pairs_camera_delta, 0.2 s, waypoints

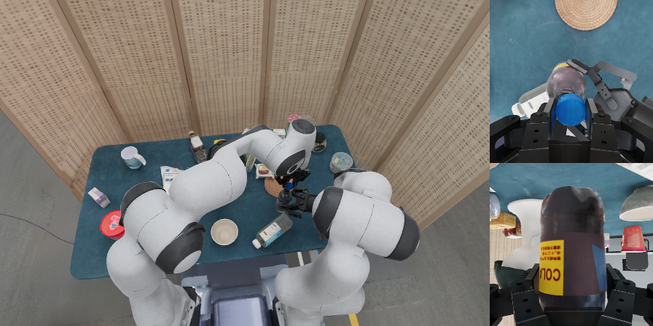R 164 155 1179, -90 -7 44, -32 78 -54, 54. L 172 81 1075, 1 57 82, 99 -14 9, 27. Camera 1237, 1 -57 -82

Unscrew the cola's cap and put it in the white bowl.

R: position x=+1 y=+2 z=+3 rotation rx=-0.4 ry=+0.3 rz=-0.3 grip=-40 | L: position x=-4 y=-1 z=-9 rotation rx=+0.2 ry=-2.1 rz=-0.3 grip=-27
